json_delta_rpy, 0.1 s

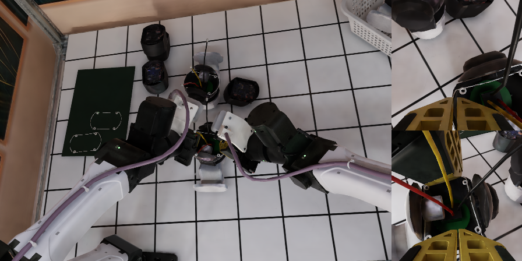R 267 96 108, 27 78 -57, 95 -32 1, 0. L 287 174 107, 51 -26 -82, -43 -90 2, 0. Camera -10 -20 877, 36 22 -91, 8 -98 -20

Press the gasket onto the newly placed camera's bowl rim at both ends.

{"right": {"position": {"x": 0.1, "y": -0.2, "z": 3.7}, "rotation": {"roll": 0.5, "pitch": -0.3, "yaw": 0.0}}, "left": {"position": {"x": 0.4, "y": 0.6, "z": 3.4}, "rotation": {"roll": -0.1, "pitch": -0.7, "yaw": 0.0}}}
